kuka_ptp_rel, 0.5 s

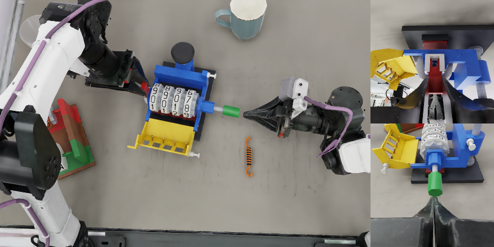R joints 16 103 27 68 -62 -7, 296 -66 89, 20 98 -6, 98 -21 -3, 0. L joints -8 113 96 -75 16 -86, 349 173 114, -9 -26 -96, 98 -22 -3, 19. Camera 14 6 891, 31 8 -95, 3 -100 -7

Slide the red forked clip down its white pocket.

R: PTP_REL {A1 0.63, A2 0.46, A3 0.36, A4 0.35, A5 0.64, A6 0.19}
L: PTP_REL {A1 0.12, A2 -0.43, A3 -0.14, A4 0.22, A5 0.11, A6 0.19}
L: GRIP(12.4)
